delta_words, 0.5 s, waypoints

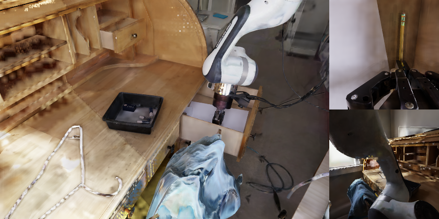R 207 659 711, -15 93 -33, -40 -36 -84, 5. Camera 525, 0 60 80, 100 0 0

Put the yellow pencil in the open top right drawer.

R left 3 up 1 near 3 tipnear 1 cw 2 tipleft 1 close 5
